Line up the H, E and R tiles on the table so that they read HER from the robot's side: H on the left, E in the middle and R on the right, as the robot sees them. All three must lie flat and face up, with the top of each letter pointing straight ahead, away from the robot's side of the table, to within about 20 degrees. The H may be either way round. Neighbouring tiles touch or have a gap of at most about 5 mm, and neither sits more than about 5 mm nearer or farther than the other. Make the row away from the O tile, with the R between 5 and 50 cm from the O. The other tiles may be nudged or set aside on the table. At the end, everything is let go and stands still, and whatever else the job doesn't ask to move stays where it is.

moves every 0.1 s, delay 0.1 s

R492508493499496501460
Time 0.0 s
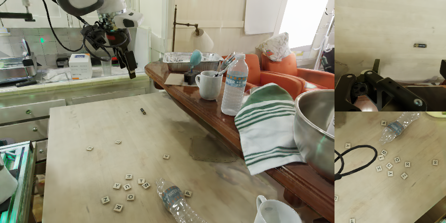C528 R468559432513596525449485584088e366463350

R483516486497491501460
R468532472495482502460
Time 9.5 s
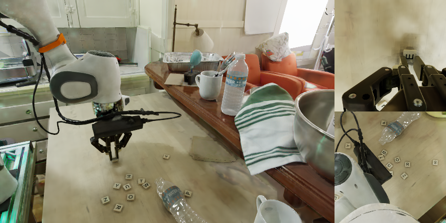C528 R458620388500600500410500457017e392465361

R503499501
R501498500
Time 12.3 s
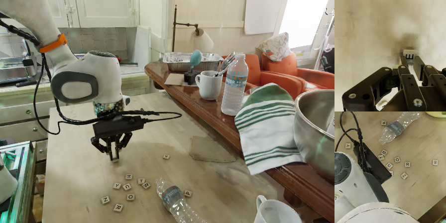C528 R459620388499600500410500457017e392465361

R502503500500500500524
R502503500500500499514
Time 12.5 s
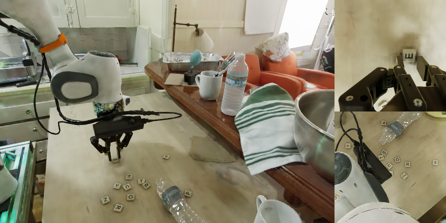C528 R459620388499600500410500457032e392465361

R502495500500500499505
R502488500
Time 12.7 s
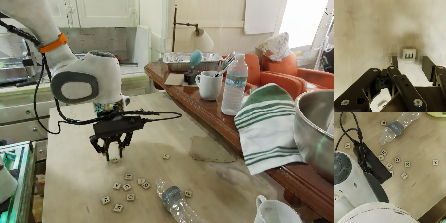C528 R459620388499600500410500457042e392465361

R505481487500506499500
R508474474500511500500
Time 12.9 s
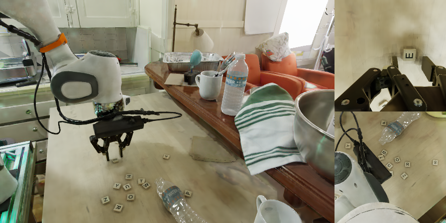C528 R459619388499600501410500457042e392465361

R514477449499520500500
R519483430499527499500
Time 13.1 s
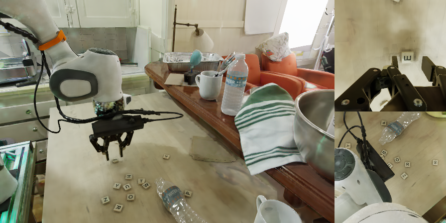C528 R460617385499600501408499462042e390464358

R522489417498532499500
R521494413498534500500
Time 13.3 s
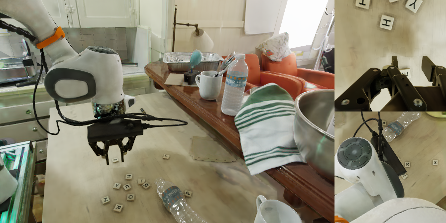C528 R463615375499600502403500474042e388464355

R521495414498534500500
R523496415498534500500
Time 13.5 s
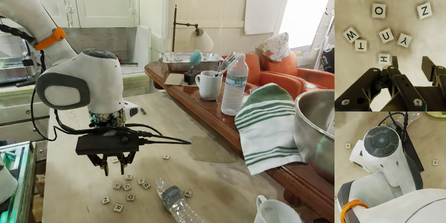C528 R466614361500600502400500491042e388464352

R521503428497530501500
R518510440497525502500
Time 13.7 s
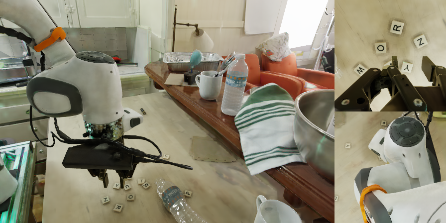C528 R468613349501600503400501507042e388464350

R515514464497517502500
R513516481497510502500
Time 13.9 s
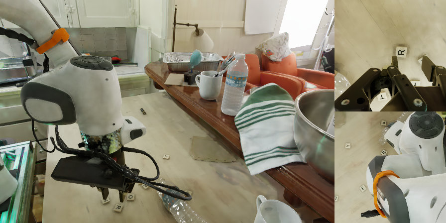C528 R470614340501600503402501519042e390464350

R511515491497505501500
R510513495498502500500
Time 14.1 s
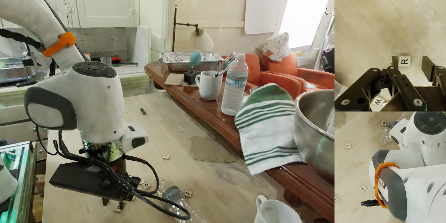C528 R471616338500600502403499524042e394465351

R509511497
R509509498
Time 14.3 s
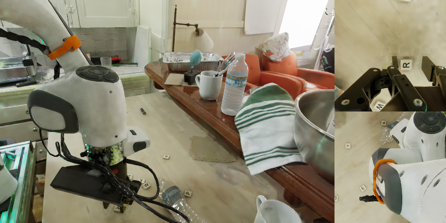C528 R471617337499600502403499526042e396466352

R508508498
R508507498
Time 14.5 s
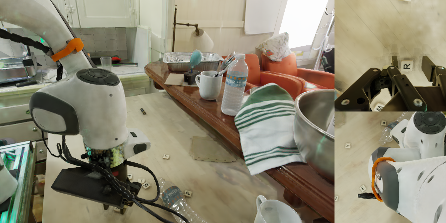C528 R471618337499600502403499526042e397466353

R507506498
R506506499
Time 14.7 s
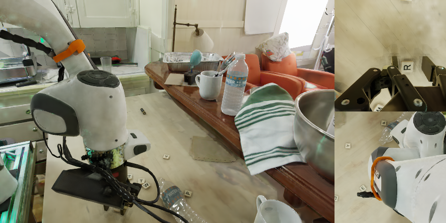C528 R471619337499600502403499526042e398466353

R506505499
R506504499
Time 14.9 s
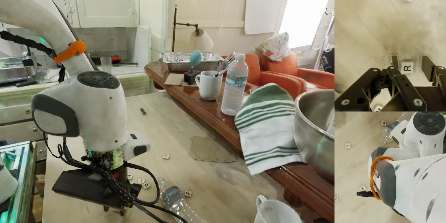C528 R471619337499600502403499526042e399466354

R506504499
R506503499
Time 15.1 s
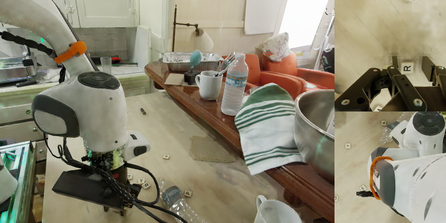C528 R471620337499600502403499526042e399466354

R505503499
R503502498
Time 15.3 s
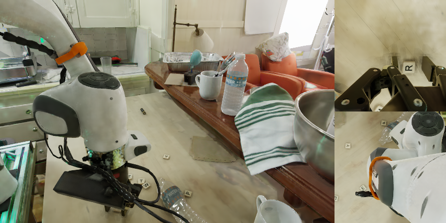C528 R472620338500600501403500525042e400467354

R502501497
R501500497
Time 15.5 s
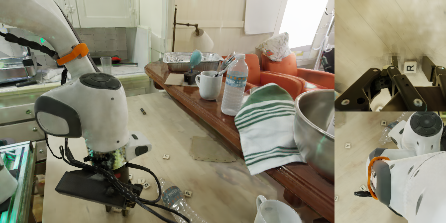C528 R472621338500600501403500525042e401467355

R501499498
hold
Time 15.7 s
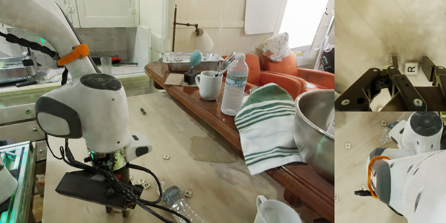C528 R472621337500600500403500525042e401467355

hold
hold
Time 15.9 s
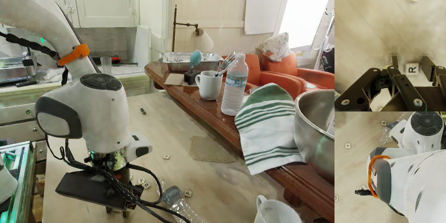C528 R473621337500600500403500525042e401467355

hold
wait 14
R499500501500500501460
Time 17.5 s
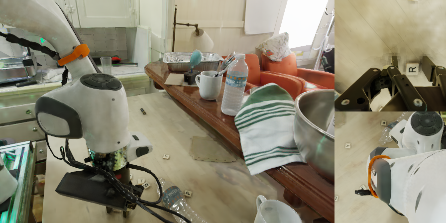C528 R473621337500600500403500525042e401467355

R499500501500500501460
R499500500500500501463
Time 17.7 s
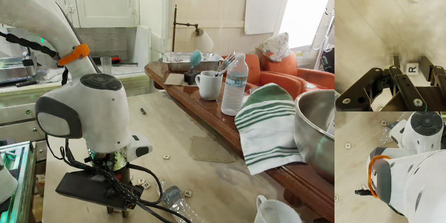C528 R473621337500600500403500525032e401467355

R499499500500500500473
R500492500500500500483
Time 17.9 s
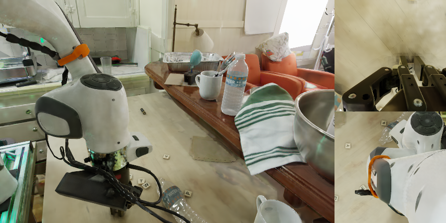C528 R472621337500600500403500525017e401467355

R500485500500500500483
R497477513499494500483
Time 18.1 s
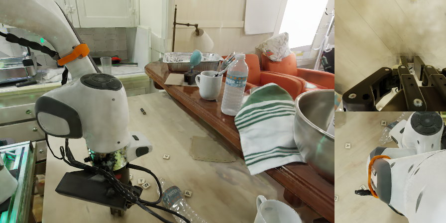C528 R472620337500600501403500525017e400467354

R495471525499488500490
R490476550500476499490
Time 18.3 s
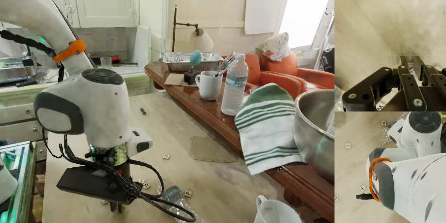C528 R472618338499600500402499521017e397466353

R484484572501467499490
R479493587501460499490
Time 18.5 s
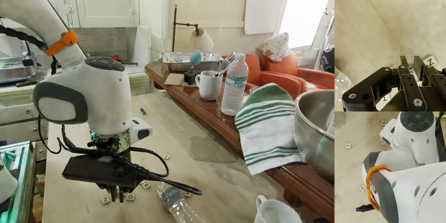C528 R472614345499600500400499509017e392465352

R477500591500456500490
R480507575500462500490
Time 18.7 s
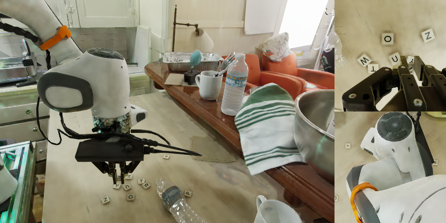C528 R469612359500600500401500489017e389464353

R484512558500468499490
R492515532500480499490
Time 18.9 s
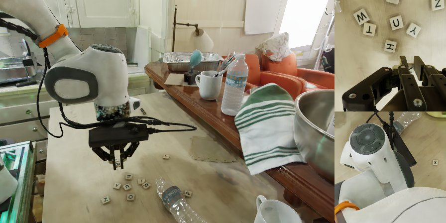C528 R466613371499600500405499470017e388464354

R498517514500489499490
R502517504500495499490
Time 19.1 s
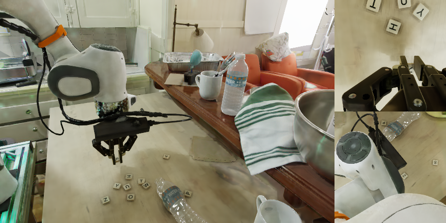C528 R464614377499600500408499460017e388464355

R504517501
R504515501
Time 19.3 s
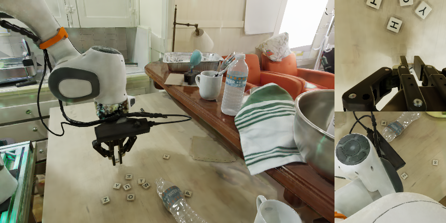C528 R464615377499600500409499458017e390464356

R504514502
R504513503
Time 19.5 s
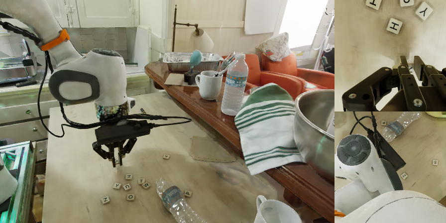C528 R464617376498600500409498458017e391464357

R504512503
R504511503
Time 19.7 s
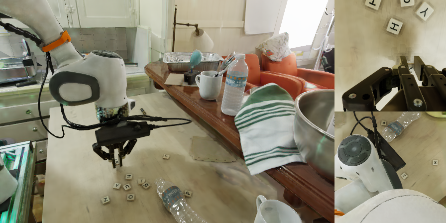C528 R464617376498600500409498458017e392464358

R504510503
R503508504
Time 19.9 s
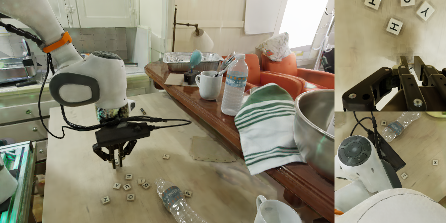C528 R464618376498600500409498457017e393465358

R502507506
R501506507
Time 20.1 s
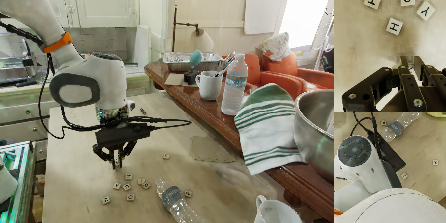C528 R464618376498600500410498457017e393465359

R501506508
R501506507
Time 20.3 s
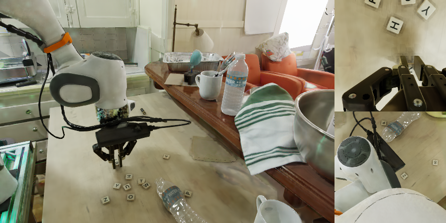C528 R464618377498600500410498457017e393465359

R501506506
R501506505
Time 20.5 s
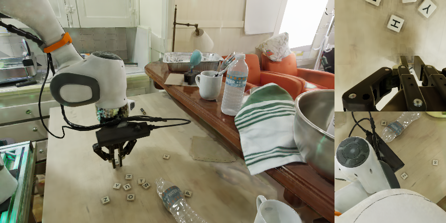C528 R464618377498600500410498456017e393465359

R501506504
R502506504
R502506504
